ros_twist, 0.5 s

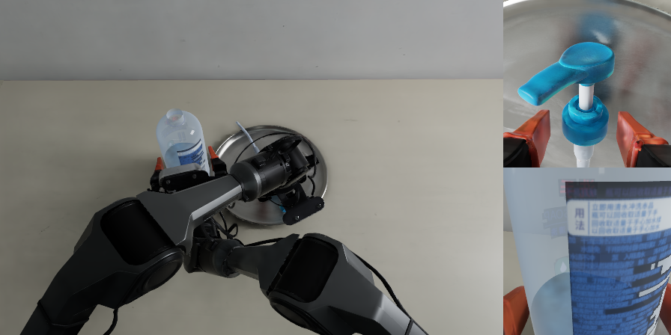R 437 131 74, 96 26 -11, 26 -96 2, 99. L 404 -57 34, 37 0 -93, -43 89 -17, 54. Camera -1 -12 727, 54 1 -84, 2 -100 0

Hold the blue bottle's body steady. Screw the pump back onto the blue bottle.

right_twist: {linear: {x: 0.000, y: 0.000, z: 0.000}, angular: {x: 0.00, y: 0.00, z: 0.00}}
right_gripper: {position: 0.098}
left_twist: {linear: {x: 0.000, y: 0.001, z: -0.001}, angular: {x: 0.00, y: 0.00, z: 0.00}}
left_gripper: {position: 0.051}
